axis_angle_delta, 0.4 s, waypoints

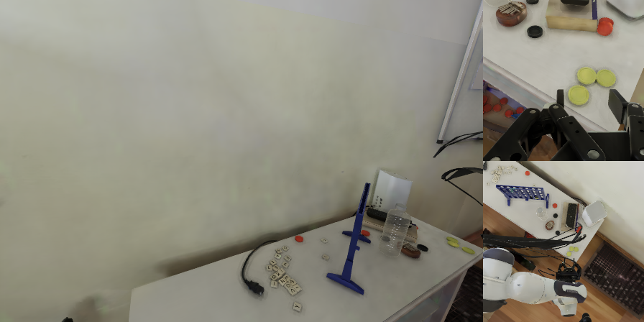R 332 -495 60, 64 44 -63, 58 -81 3, 55. Camera 115 542 539, 89 -34 -30, -36 -93 1

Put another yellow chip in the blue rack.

position: -0.1 0.0 -1.0; rotation: 0.94 0.07 -0.32 2.2; gripper: 5.4
